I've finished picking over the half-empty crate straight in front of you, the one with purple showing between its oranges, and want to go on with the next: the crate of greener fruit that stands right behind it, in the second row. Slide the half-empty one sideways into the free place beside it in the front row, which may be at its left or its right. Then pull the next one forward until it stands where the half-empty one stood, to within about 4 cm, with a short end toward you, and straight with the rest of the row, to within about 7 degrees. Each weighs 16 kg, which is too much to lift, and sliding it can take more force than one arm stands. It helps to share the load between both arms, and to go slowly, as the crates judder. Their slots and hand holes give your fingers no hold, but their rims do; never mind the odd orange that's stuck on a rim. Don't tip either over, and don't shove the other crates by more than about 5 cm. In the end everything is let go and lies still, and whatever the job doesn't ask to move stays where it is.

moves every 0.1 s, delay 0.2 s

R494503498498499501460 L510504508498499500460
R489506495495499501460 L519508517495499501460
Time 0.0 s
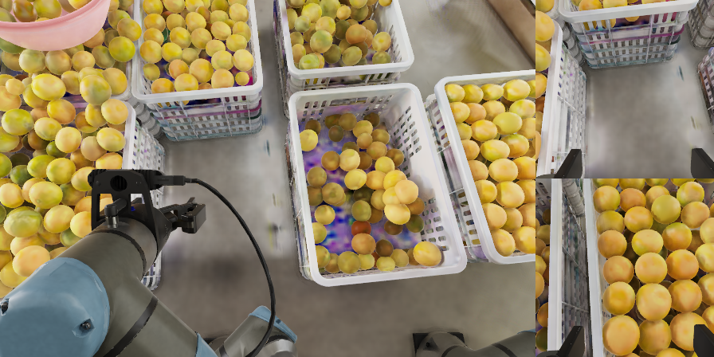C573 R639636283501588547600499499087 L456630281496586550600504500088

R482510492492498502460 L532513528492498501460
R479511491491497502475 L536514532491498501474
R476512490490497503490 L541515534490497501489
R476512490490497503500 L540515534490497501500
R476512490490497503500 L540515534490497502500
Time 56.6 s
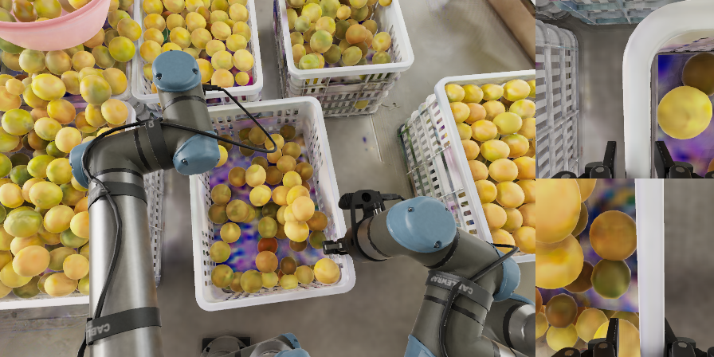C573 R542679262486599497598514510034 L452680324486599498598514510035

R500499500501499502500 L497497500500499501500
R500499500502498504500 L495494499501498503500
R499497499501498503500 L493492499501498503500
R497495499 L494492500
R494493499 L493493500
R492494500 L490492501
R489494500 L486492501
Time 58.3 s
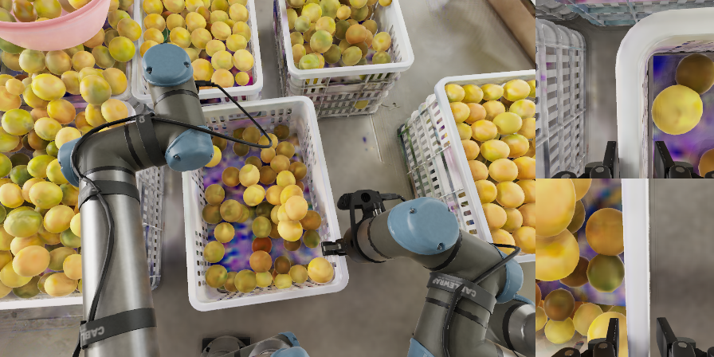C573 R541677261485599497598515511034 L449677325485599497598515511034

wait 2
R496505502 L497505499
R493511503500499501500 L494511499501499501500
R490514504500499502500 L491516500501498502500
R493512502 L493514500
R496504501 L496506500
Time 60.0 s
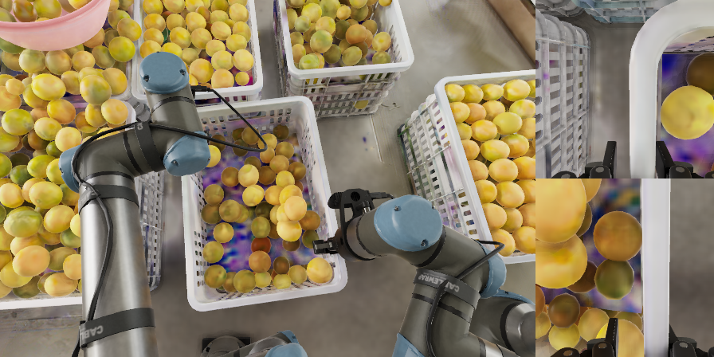C573 R536679262486599496598514511036 L446680324485599498598515512034

R500500500 L500500500500500500500
L500500500
R504503500 L498498500
L503503500
hold
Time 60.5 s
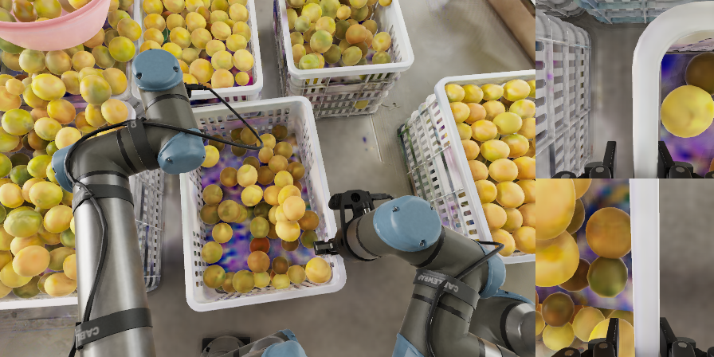C573 R537680262486599496598514511034 L446680324486599497598514511035

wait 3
R499499500501499501500 L499500500501499502500
R498498499501498503500 L497499500501498504500
R497496499501499503500 L496497500501499503500
R496494499 L495494500
R494493500 L494493500
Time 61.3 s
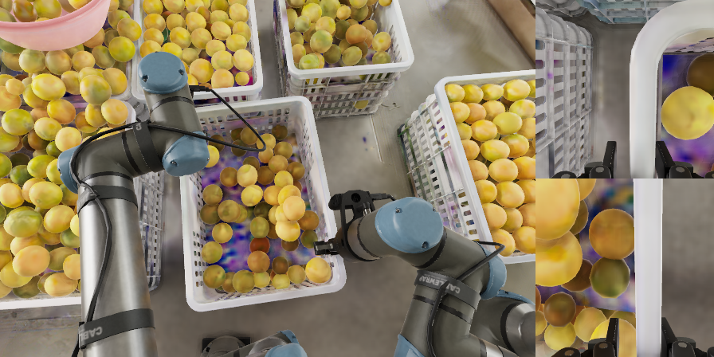C573 R536679262484599497598516513034 L445680324483599497598517513035

R492492499 L491491501
R489493499 L487490501
R484491499 L482488502
R480489499 L478486502
R500500500500500500500 L500500500500500500500
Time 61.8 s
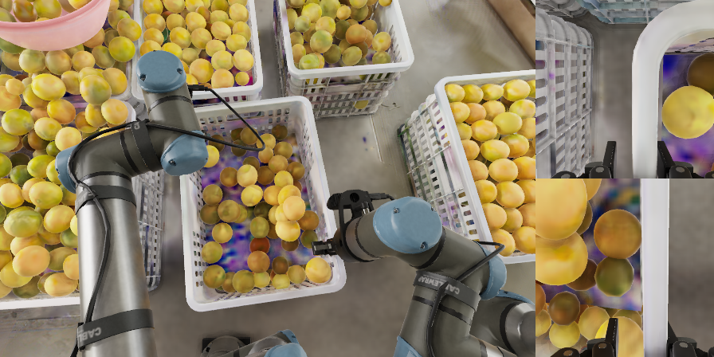C573 R537679262485599497598515512034 L445679323486599497598515512036

R500500500 L500500500
R513504500 L514506499
R509503500 L515507499
R504500499 L508502499
L504501500
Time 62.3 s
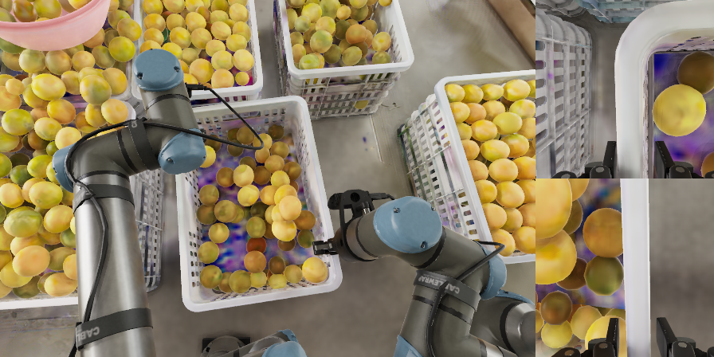C573 R537679262486599497598515512034 L446679323486599497598514512035

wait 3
R494498499500499502500 L496497499501499501500
R488498498501499503500 L491494498502499503500
R489499498501499503500 L491494498502499503500
R493498499 L493495499
R497496500 L496495500
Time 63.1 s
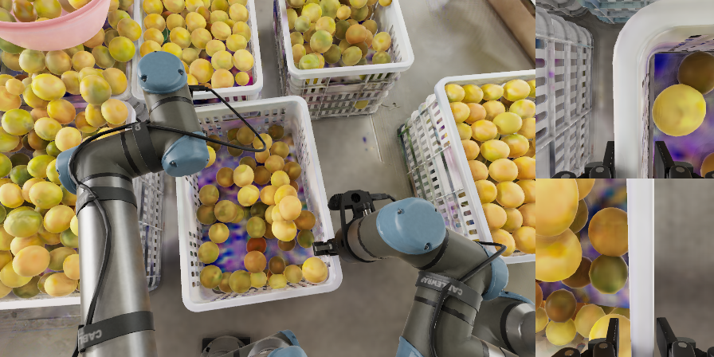C573 R534678261483598498598518513034 L444679323483599498598517513035

R494492500 L493493500
R492493499 L492492501
R487492500 L490492501
R483490499 L489492502
R479489499 L485492502500501501500
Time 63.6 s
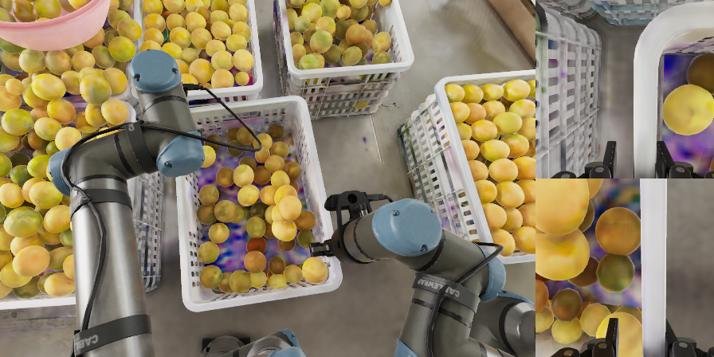C573 R534677261485599498598515512035 L442677323484599498598517513035

R472485500500500503500 L482491502
R474487500 L482491502
R500500500500500500500 L500500500500500500500
R500500500 L500500500500500500500
R509501499 L500500500
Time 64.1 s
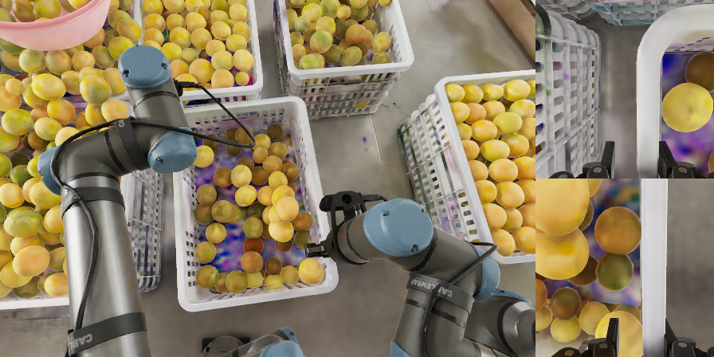C573 R531676260486599496598514511036 L441676323485599498598515511035

R506500500
R504501500 L503502500
hold
hold
hold
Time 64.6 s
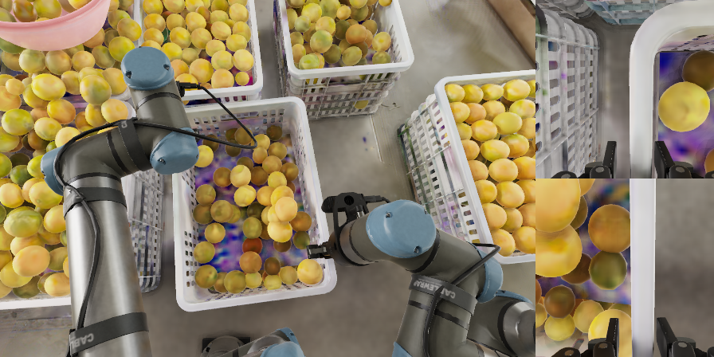C573 R533677260486599497598514512034 L441677323485599498598515511035

hold
R498505502500500501500 L500504501
R496511504501501502500 L499511502500500502500
R495516505501501503500 L498516503500499503500
R497512504 L498514502
R498505502 L498506501
R499498500 L499500500
R498495499 L497497500
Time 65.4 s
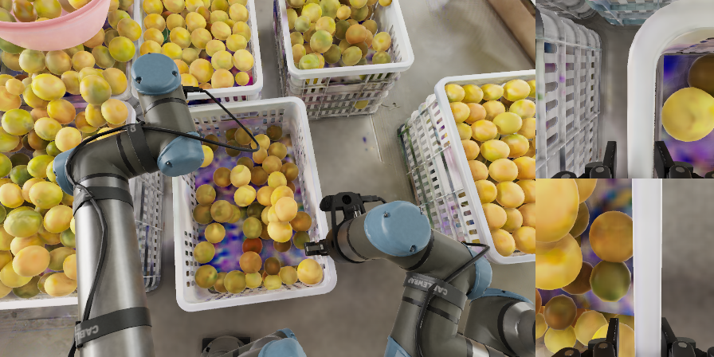C573 R531681262483599498598517511034 L441681324483598498598517512035

R496493499 L495495500
R494492498 L493494501
R492491499 L491493501
R489492499 L487492502
R485491499 L483491502501500501500
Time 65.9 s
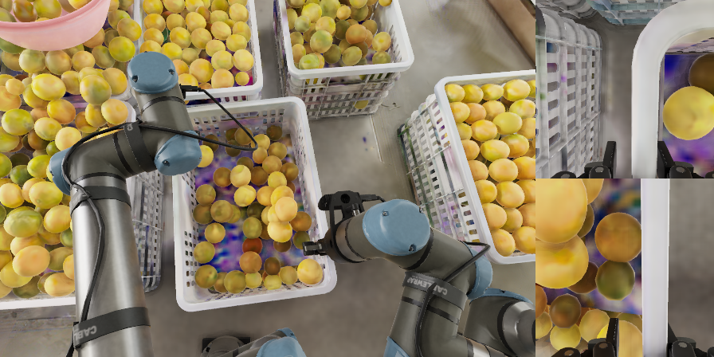C573 R530679262484599498598516511035 L440680324484599497598516512035

R480489499 L478488502
R475485499 L476488503
R472485498 L472485503501501502500
R500500500500500500500 L500500500500500500500
R500500500 L500500500
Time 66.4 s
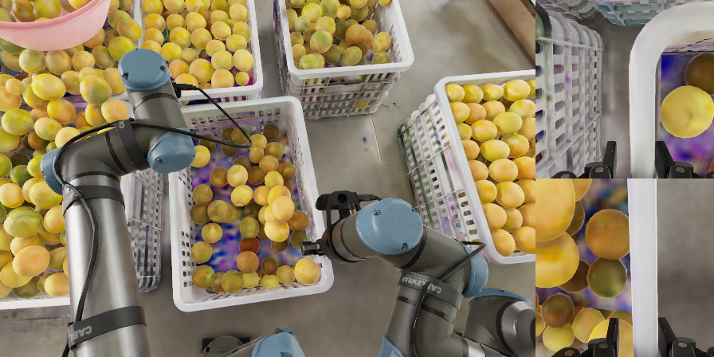C573 R529678262486599498598514510034 L439679324485599497598515511034

R510503500 L511505499
R505502500 L506502500
hold
hold
hold
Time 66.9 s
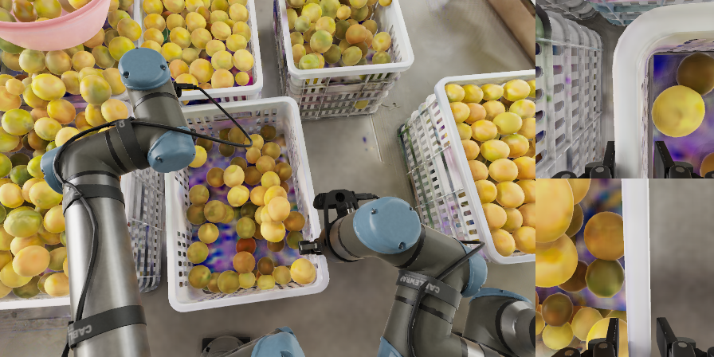C573 R529678262486599498598514511034 L439679324485599497598515511034

hold
R496499499500499502500 L494497499501500501500
R492499498501498504500 L489495498501499503500
R491496498501498504500 L488494498
R494495498 L492495499
R494493499 L493494500
R492493499 L492493501
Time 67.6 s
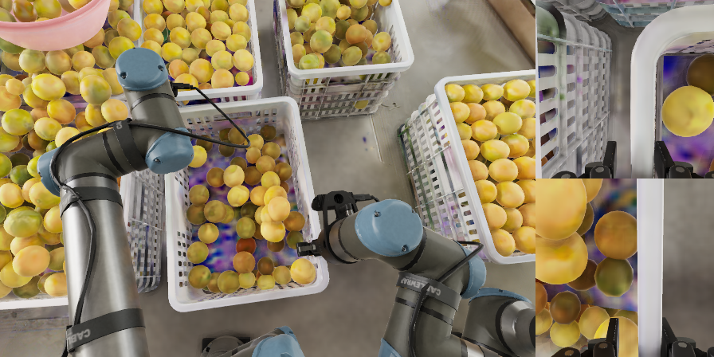C573 R527677261482598498598518512034 L436677324482598498598518512035

R488493499500501500500 L488492501
R483491499 L484491502501500501500
R479489499 L479489502
R473485499 L478490502501501502500
R475487498 L472487503
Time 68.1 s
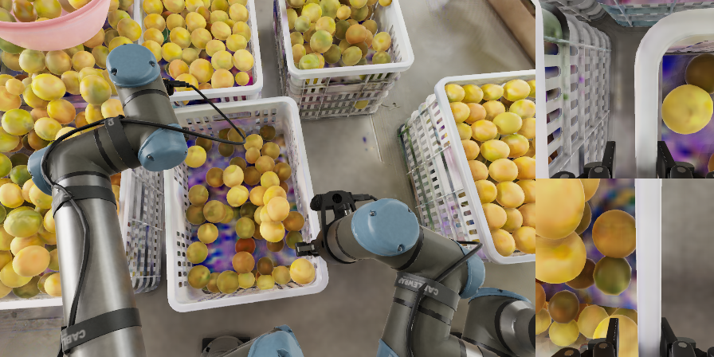C573 R526677261484599498598516511034 L436677324485599497598516511034

R500500500500500500500 L500500500500500500500
R500500500 L500500500500500500500
R507500500 L496499500
R505501500 L497500500
R503501499
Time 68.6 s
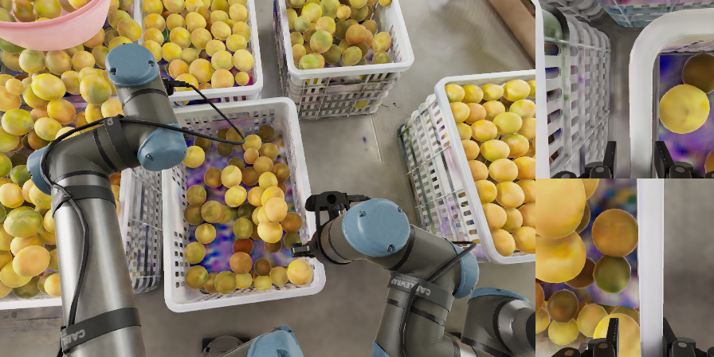C573 R526677261486599497598514511034 L434675324485599497598515509035

hold
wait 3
R500504501500500501493 L501506500500499501493
R500509502500500502493 L502512500501499501493
R500514503501499502494 L503518500501498502493
R500514503 L502517500
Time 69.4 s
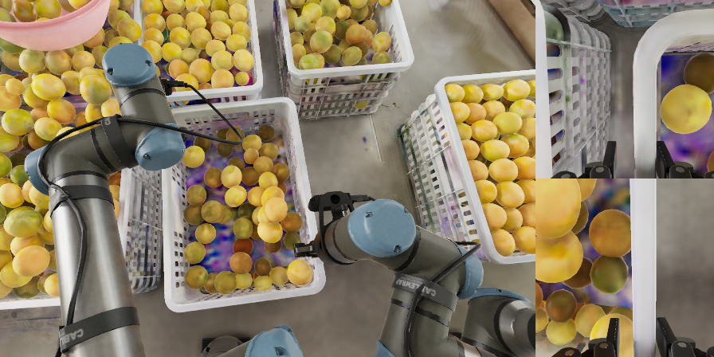C573 R526678261485599497598516511027 L435677324485599497598515510029

R500507502 L500517499501498502500
R500501500 L499517498501498502500
R498495500 L497494500
R497493500 L496493499
R494491500500500501500 L494491500
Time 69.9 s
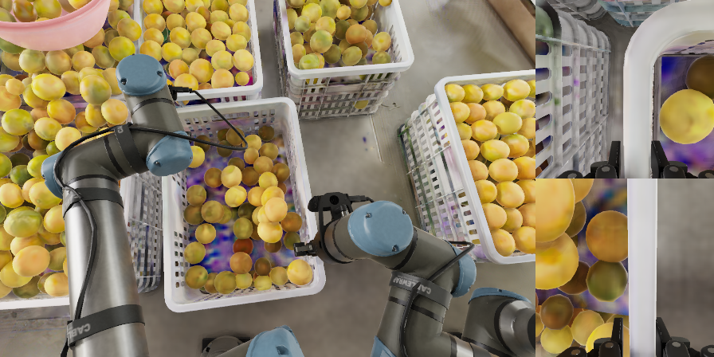C573 R526681261484599498598516512027 L435681324484599498598517512028

R493493499 L491491500
R489494499 L487490501
R485492498500501501500 L482488502
R481489498 L478487501
R476487498 L476486502501500502500
